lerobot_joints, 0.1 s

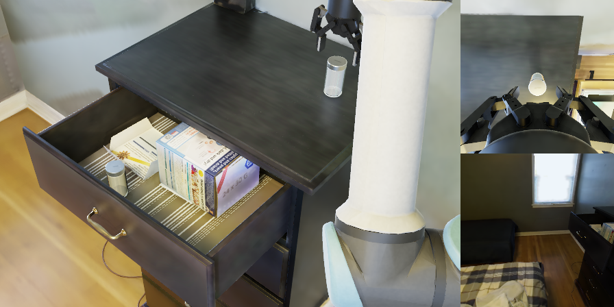R joints -232 -61 92 -120 -90 37, 502 -421 108, -1 0 -100, -100 -3 1, 85. Camera -62 564 818, 50 -55 -67, -74 -67 0
{"j1.pos": -231.7, "j2.pos": -61.5, "j3.pos": 91.5, "j4.pos": -119.9, "j5.pos": -90.1, "j6.pos": 36.6, "grip.pos": 100}

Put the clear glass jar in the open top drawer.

{"j1.pos": -231.4, "j2.pos": -60.7, "j3.pos": 93.6, "j4.pos": -122.9, "j5.pos": -90.1, "j6.pos": 36.9, "grip.pos": 100}
